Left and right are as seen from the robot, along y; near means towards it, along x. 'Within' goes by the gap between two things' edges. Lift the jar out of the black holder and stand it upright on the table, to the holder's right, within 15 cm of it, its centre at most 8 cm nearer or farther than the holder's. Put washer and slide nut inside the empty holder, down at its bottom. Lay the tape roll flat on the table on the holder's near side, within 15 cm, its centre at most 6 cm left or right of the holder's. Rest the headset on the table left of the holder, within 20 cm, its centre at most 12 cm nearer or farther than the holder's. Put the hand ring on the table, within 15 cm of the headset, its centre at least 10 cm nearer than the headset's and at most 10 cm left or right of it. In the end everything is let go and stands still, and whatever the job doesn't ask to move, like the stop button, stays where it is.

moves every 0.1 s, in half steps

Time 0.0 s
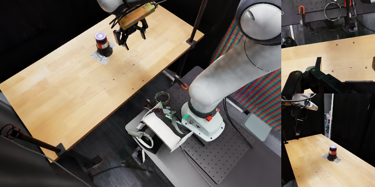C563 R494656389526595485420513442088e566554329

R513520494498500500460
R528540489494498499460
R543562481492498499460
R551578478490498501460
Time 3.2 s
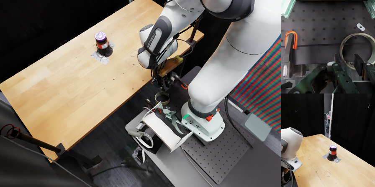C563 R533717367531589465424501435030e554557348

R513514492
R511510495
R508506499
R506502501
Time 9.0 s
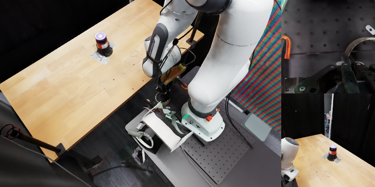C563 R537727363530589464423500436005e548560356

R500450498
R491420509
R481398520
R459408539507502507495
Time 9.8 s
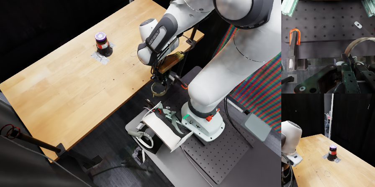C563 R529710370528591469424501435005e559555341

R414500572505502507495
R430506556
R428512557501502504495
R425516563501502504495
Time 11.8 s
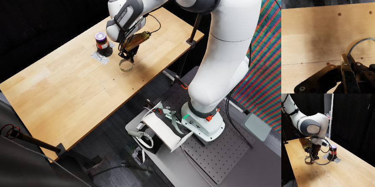C563 R485709407514597482423499436005e541565362

R429532582508500503495
R429542582508500503495
R436552576508500503495
R452554562
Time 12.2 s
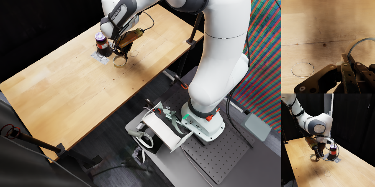C563 R477710414513598484423499436005e537568366

R465562554
R474562549
R478562546
R483552542
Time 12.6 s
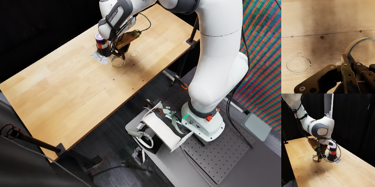C563 R472715417512598484423499436005e533573371

R487548537
R491546535
R494546533
R494546533
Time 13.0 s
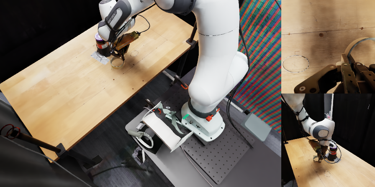C563 R471718418512598484423499436005e531575372

R496548534
R496548532
R496542532
R498536532
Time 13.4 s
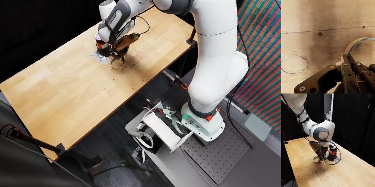C563 R471721418512598484423499436005e530576374

R498532532
R498528532
R498528532
R499526526
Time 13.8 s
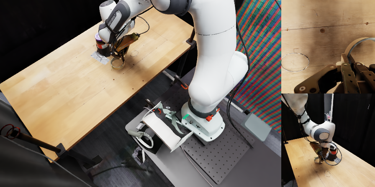C563 R471723421512598485423500436005e529578375

R500520516
R499510508
hold
R500496500
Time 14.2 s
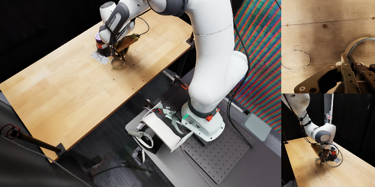C563 R471725422512598486423500436005e528580376

R500494498
R502494498
R504496499
R504496499
R504496499
R504496497
R502496496
R502496496
R502496496
R502496496
R504496497
R504496497
R504498497
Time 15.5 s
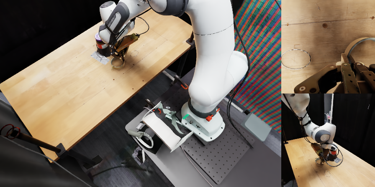C563 R471725422512598486423501436005e528579376

R502498496
hold
R500500498500500500521
R500500500500500500521
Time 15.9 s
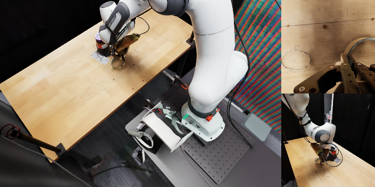C563 R471724422512598486423501436011e528579376

R500500500500500500520
R500500500500500500511
hold
hold
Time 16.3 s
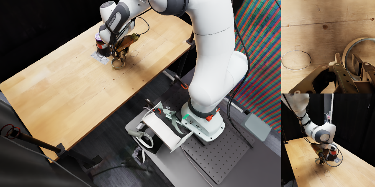C563 R471724422512598486423501436026e528579375

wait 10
R500478500502500502500
R500456500503500504500
R498418502507500507500
R498388500509500509500
R492366497511500511540
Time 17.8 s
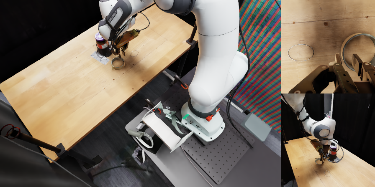C563 R470714424509599491423501436028e532574371

R489354493513500512540
R469360494511502511540
R450370498511502511540
R432410511507500509540
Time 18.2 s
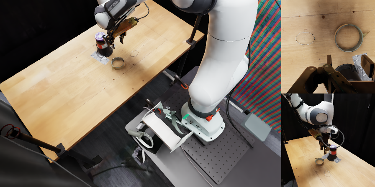C563 R465693425503600498423501436060e539565362

R420444526505500507532
R421474534503500504523
R421498548502500502515
R420512558500500502506
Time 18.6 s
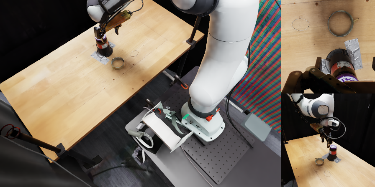C563 R457685428500600501423501436088e539565361

R435518550
R439522553
R443522549
R445520549
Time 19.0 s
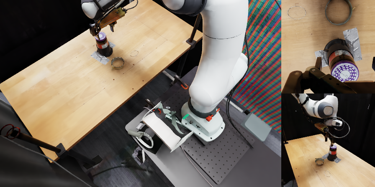C563 R449686434499600502423500436088e534570366

R452520544
R459520539
R463520534
R468518530
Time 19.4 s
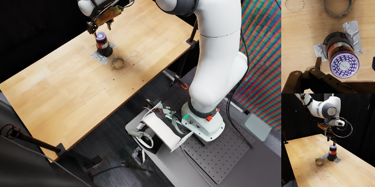C563 R445687438499600501423500436088e531573369

R470516528
R472516529
R472516527
R474518527
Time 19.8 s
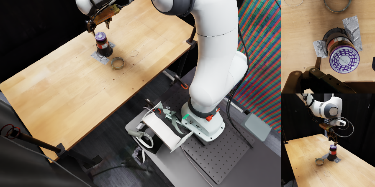C563 R443687441499600501423500436088e529575371

R479518522
R484518516
R486516514
R488514513
